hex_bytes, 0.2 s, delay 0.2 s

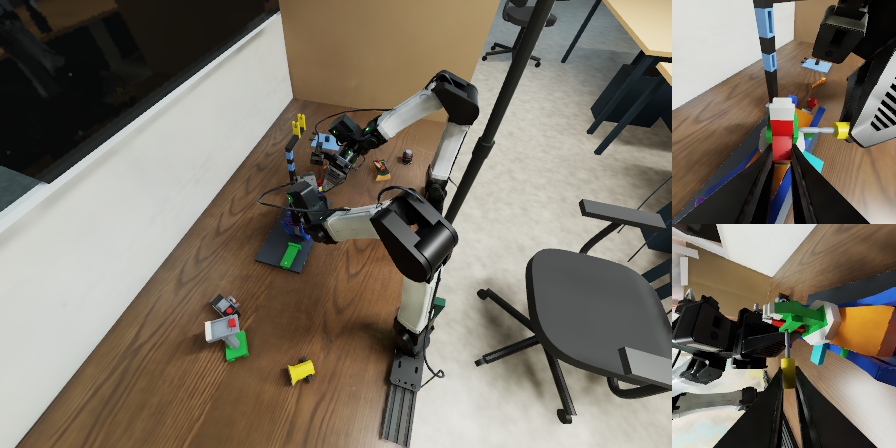R -30 622 627, -54 35 -76, -9 88 46, 12. L -88 640 595, -19 46 86, 98 0 22, 16. Camera 782, 0 79 62, 100 0 0

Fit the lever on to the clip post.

800800800800800800FFF7FA8048038007F97FBFFF
